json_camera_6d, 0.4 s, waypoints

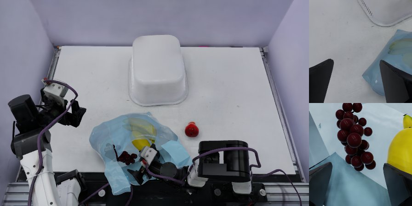R -74 230 932, -85 -32 42, 50 -74 44, 84. L -280 9 822, 38 -53 76, 91 34 -22, 73. Camera 974, -1 -51 -86
{"right": {"position": [-0.074, 0.230, 0.932], "rotation": [-0.174, -0.584, -0.793, 0.502, -0.745, 0.439], "gripper": 0.084}, "left": {"position": [-0.280, 0.009, 0.822], "rotation": [0.145, -0.777, -0.613, 0.913, 0.344, -0.220], "gripper": 0.073}}

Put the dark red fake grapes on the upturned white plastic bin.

{"right": {"position": [-0.079, 0.227, 0.926], "rotation": [-0.148, -0.566, -0.811, 0.492, -0.754, 0.436], "gripper": 0.085}, "left": {"position": [-0.280, 0.008, 0.821], "rotation": [0.151, -0.780, -0.608, 0.914, 0.343, -0.214], "gripper": 0.072}}
